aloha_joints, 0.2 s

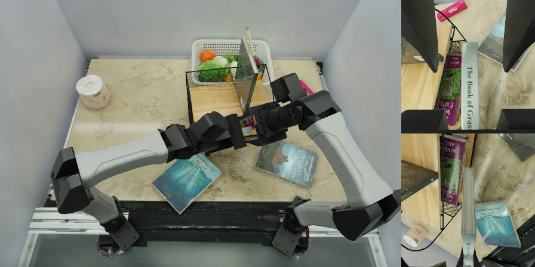R joints -32 75 85 -75 -14 96, 221 -111 274, 27 38 -88, -87 -30 -39, 61. L joints -18 88 75 -31 -11 22, 229 -34 204, 50 -55 -67, -87 -30 -40, 15. Camera -158 14 939, 49 0 -87, 1 -100 1
[-0.307, 1.529, 1.317, -0.540, -0.197, 0.391, 0.21, -0.550, 1.309, 1.476, -1.306, -0.238, 1.676, 0.82]

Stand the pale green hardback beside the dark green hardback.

[-0.307, 1.529, 1.317, -0.540, -0.197, 0.391, 0.00, -0.535, 1.313, 1.444, -1.276, -0.230, 1.687, 0.82]
